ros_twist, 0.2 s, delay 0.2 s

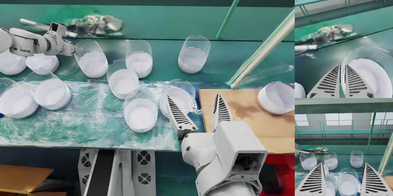R 122 -343 413, 94 -2 -35, -2 -100 -2, 119. L 604 147 139, 66 -17 -73, -35 -93 -10, 13. Base. Camera -46 -223 747, 46 -1 -89, -3 -100 -1

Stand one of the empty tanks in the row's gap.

right_twist: {linear: {x: 0.000, y: 0.000, z: 0.000}, angular: {x: 0.00, y: 0.00, z: 0.00}}
right_gripper: {position: 0.119}
left_twist: {linear: {x: -0.032, y: -0.010, z: 0.125}, angular: {x: -0.02, y: 0.03, z: -0.07}}
left_gripper: {position: 0.000}
cmd_vel: {linear: {x: 0.000, y: 0.000}, angular: {z: 0.00}}
